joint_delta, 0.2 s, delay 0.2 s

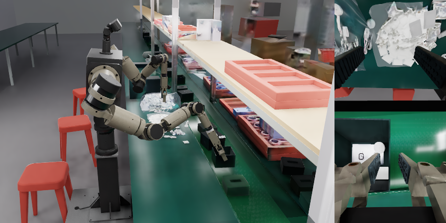R joints 153 -103 59 49 3 -81 -143, 601 -311 53, 47 -3 -88, -7 -100 0, 31. L joints -128 -72 120 -116 -42 133 -49, 378 453 130, -3 2 -100, 1 -100 -2, 76. Camera 93 -1769 858, 13 93 -34, 99 -14 0

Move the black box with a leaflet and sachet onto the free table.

R500500500500500500500469
